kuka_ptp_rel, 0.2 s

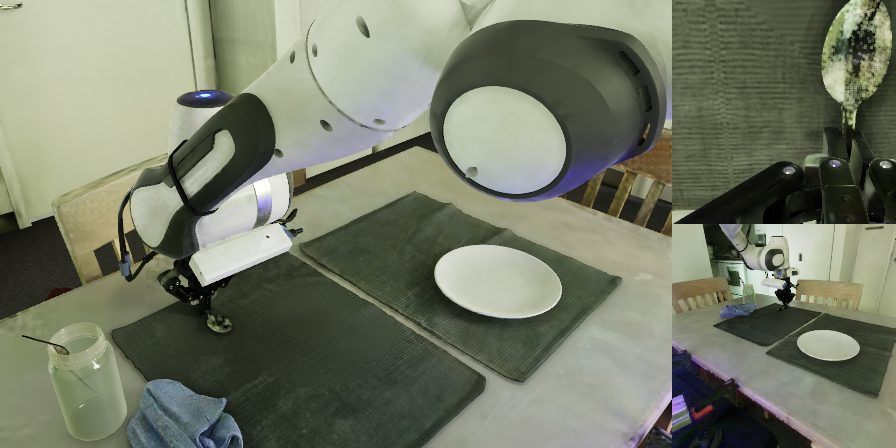R joints 21 60 -16 -76 22 144 -1, 772 121 17, 18 3 -98, 5 100 4, 8. Camera 130 456 565, 62 -60 -50, -69 -72 0

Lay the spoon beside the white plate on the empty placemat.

PTP_REL {A1 0.58, A2 -3.20, A3 -0.75, A4 -1.40, A5 -0.61, A6 -1.86, A7 0.27}
GRIP(0.4)
